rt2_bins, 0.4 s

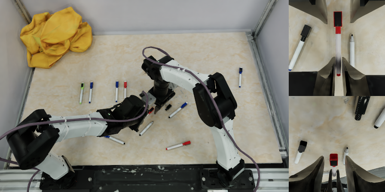R 289 -33 53, -7 5 -100, -68 -73 1, 34. L 233 21 55, 50 -47 -73, -68 -73 0, 8. Camera -162 -22 975, 48 3 -87, 0 -100 -3

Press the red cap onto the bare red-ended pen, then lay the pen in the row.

0 128 128 129 128 128 128 150 127 129 128 128 128 128 255
